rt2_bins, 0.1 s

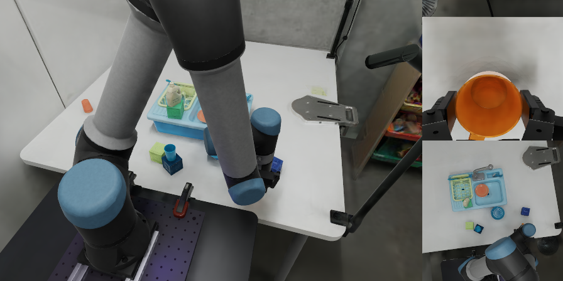R 309 -290 58, 0 0 -100, 0 100 0, 52. Camera -228 -294 792, 68 19 -71, 26 -96 0

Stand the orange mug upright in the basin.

0 135 142 143 128 128 128 219
